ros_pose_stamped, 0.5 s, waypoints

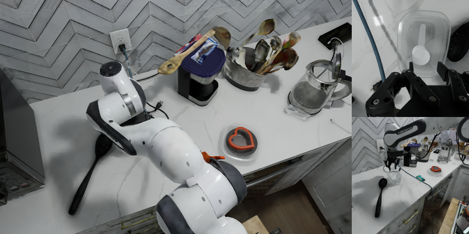R 663 58 111, -1 0 -100, 29 96 0, 52. Camera 68 146 1138, 44 -23 -87, -46 -89 0
pose: {position: {x: 0.6630, y: 0.0577, z: 0.1108}, orientation: {x: -0.149, y: -0.989, z: 0.000, w: 0.004}}
gripper: {position: 0.0520}

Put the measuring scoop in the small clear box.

pose: {position: {x: 0.6591, y: 0.0578, z: 0.1520}, orientation: {x: -0.149, y: -0.989, z: -0.002, w: 0.003}}
gripper: {position: 0.0518}
